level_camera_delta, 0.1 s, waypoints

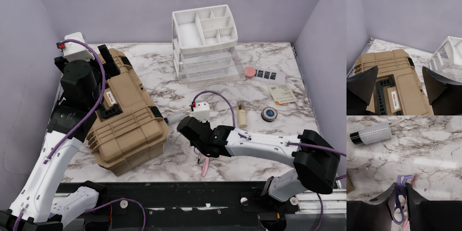R 86 872 403, -11 71 70, 99 -1 16, 17. L -232 568 504, -17 8 98, 97 -18 19, 87. Camera 952, 0 87 49, 100 0 0

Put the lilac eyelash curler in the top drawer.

R501502499499500499483 L500500500
